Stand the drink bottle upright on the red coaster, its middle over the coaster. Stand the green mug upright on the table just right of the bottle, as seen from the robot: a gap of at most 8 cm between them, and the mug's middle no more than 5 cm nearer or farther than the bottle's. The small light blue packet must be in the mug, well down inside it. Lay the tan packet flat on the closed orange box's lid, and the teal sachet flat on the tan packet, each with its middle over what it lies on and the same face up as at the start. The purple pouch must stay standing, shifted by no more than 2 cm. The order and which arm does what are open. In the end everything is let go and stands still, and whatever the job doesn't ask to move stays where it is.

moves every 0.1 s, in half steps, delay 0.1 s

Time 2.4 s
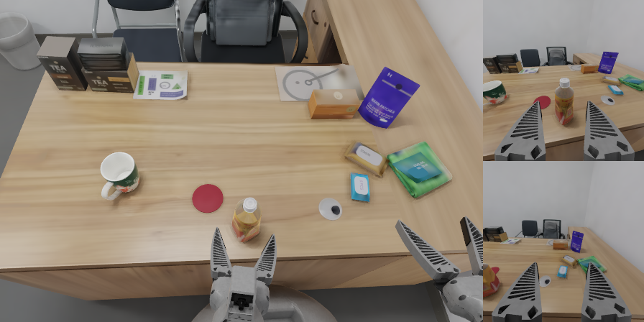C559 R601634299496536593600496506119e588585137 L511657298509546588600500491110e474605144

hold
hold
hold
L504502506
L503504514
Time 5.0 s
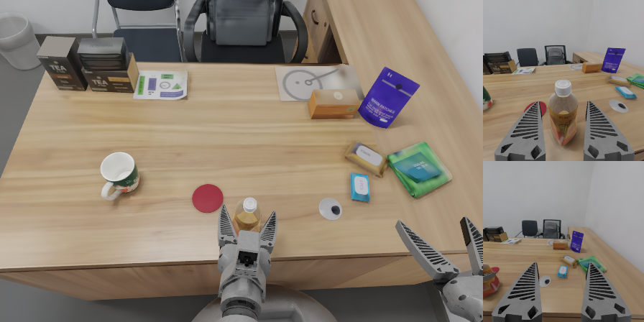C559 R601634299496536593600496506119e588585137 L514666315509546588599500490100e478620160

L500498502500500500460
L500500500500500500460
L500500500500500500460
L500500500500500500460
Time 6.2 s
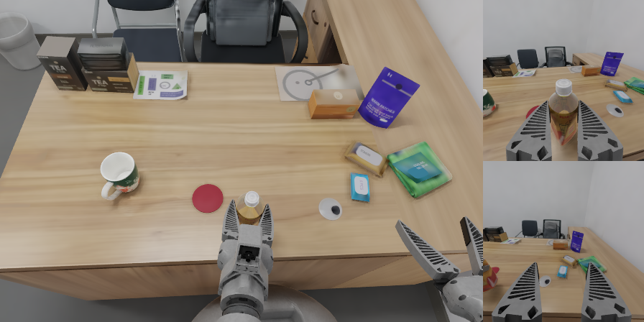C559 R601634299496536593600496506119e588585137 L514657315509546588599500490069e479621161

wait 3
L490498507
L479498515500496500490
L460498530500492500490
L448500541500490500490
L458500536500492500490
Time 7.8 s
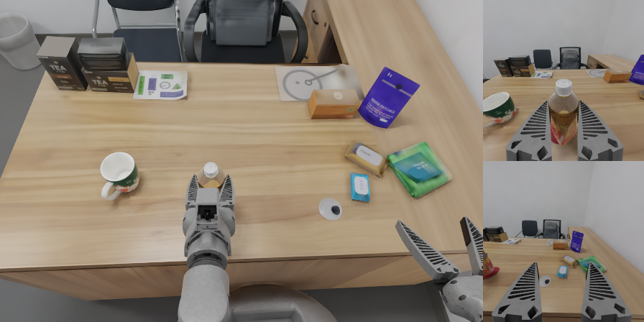C559 R601634299496536593600496506119e588585137 L490658332495546589600501505069e482628175

L494510508
L494518504500498500490
L492520504
L494516504
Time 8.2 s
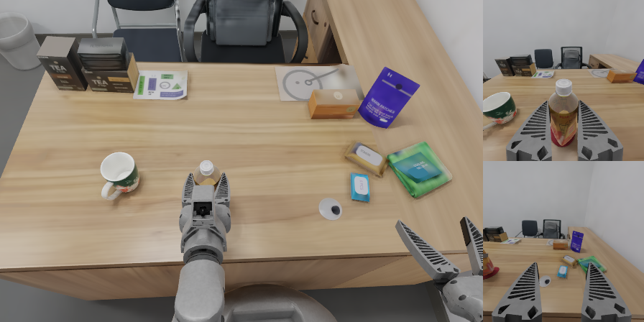C559 R601634299496536593600496506119e588585137 L489660334494546589600501506069e481629177

L494514502
L498512502
L498510502e486500503
L496510504e486500503
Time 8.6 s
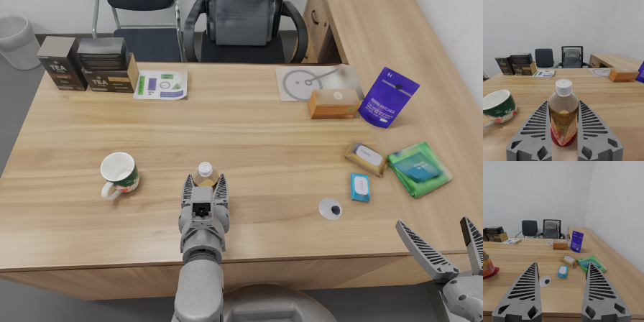C559 R601634299496536593600496506119e588585137 L488663335494546589600501506069e481629177

L492510504
L496506502
hold
hold
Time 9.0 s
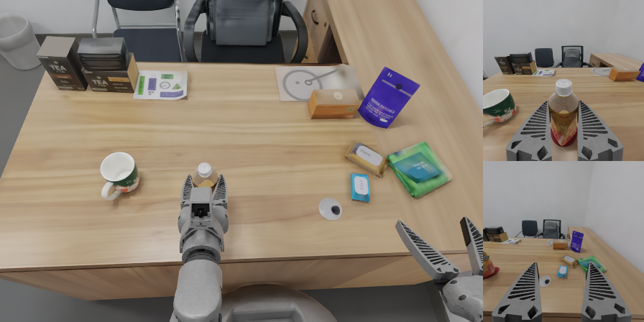C559 R601634299496536593600496506119e588585137 L487664335494546589600501506069e479629177

hold
hold
L500502500500498500540
L500500500500498500540
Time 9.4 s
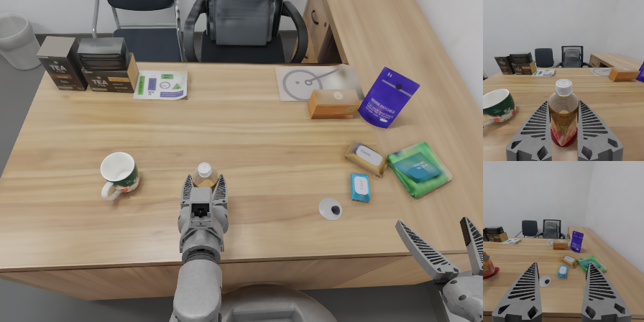C559 R601634299496536593600496506119e588585137 L487664335494546589600501506071e479629177

L502500500500500500540
L500502500500500500521
L500502500500500500512
L500502500498500500505
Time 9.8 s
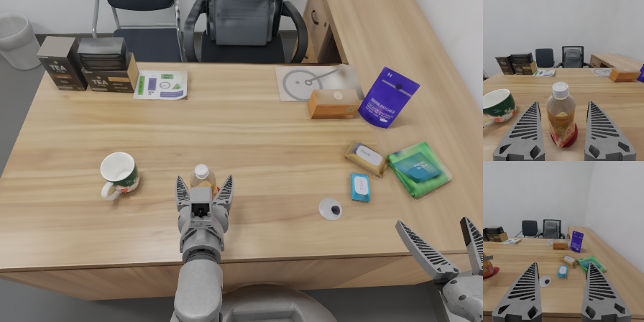C559 R601634299496536593600496506119e588585137 L487664335494546589600501507117e480629177

L500502498
L500498500
hold
L501492486
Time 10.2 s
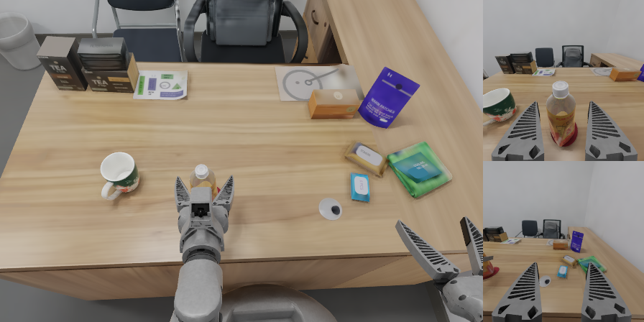C559 R601634299496536593600496506119e588585137 L487664335494546588600501507119e480629177

L502484470
L501480448
L498478434
L498478430
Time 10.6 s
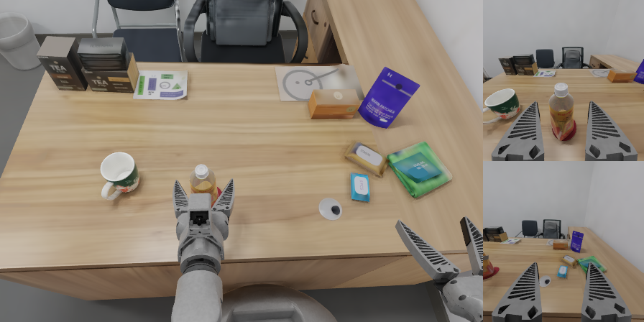C559 R601634299496536593600496506119e588585137 L487659329494545589600500507119e479626171

L471490448498506500500
L442498467498510500500
L435498476496510502500
L439502489496510500500
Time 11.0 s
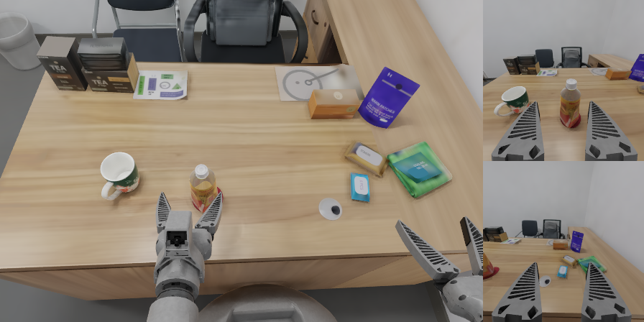C559 R601634299496536593600496506119e588585137 L479657320497546589600501503119e474621162

L436508498498510500500
L434508502498510500500
L462502504498506500500
L460504504498506500500
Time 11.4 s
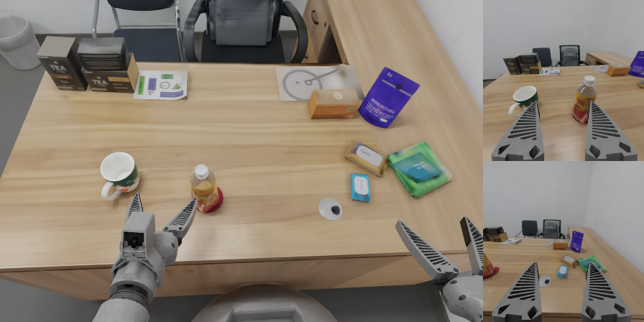C559 R601634299496536593600496506119e588585137 L466658319503548588600501496119e466619161

L442508503498508500500
L430508506498510502500
L462502506500508500500
L459504510500506500500
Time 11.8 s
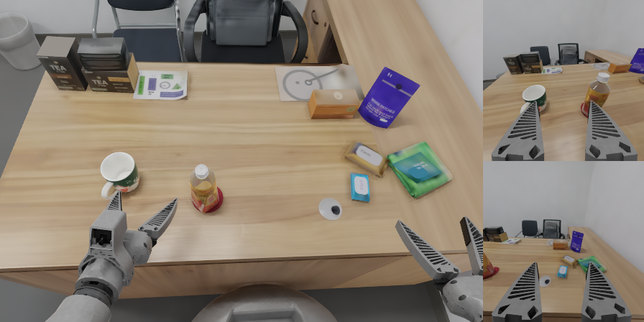C559 R601634299496536593600496506119e588585137 L455659319507549587600501491119e459618163

L441508511498508500500
L429510512498510500500
L457504510498508500500
L459508514498508500500
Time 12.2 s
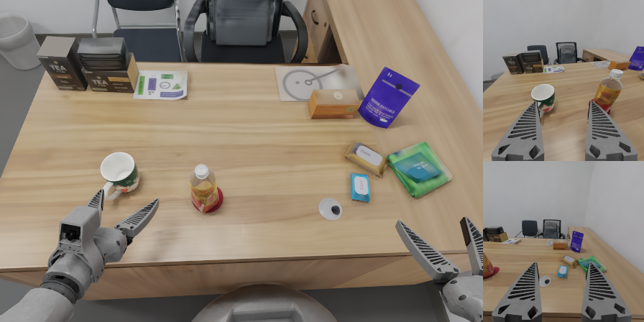C559 R601634299496536593600496506119e588585137 L444661321512550586599501485119e452617167

L445516519498510500500
L435516522500508502500
L457508518
L469510518500504500500
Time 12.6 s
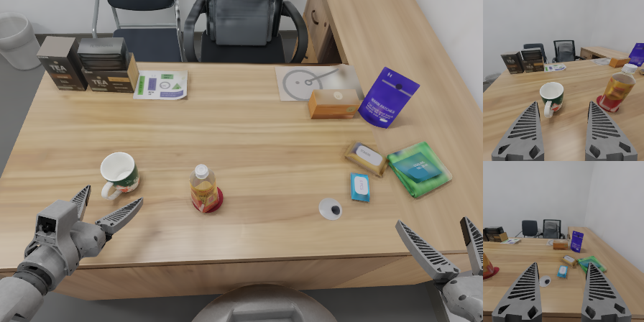C559 R601634299496536593600496506119e588585137 L434664324517551584598501480119e444615172

L473512521498506500500
L473510521
L481508519500504500500
L485508515
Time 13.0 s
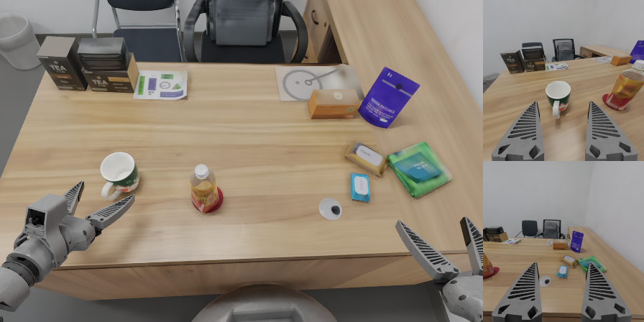C559 R601634299496536593600496506119e588585137 L428667327520552583597500476119e439614178

L487506511500504500500
L491504510
L492504508
L494504508
